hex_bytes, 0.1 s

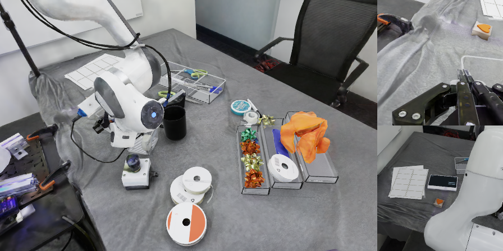R -332 527 627, -66 49 57, 60 -11 79, 3. Camera 611, -4 68 74, 100 6 0

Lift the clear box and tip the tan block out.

7F08067FE7FA7EA7F0993
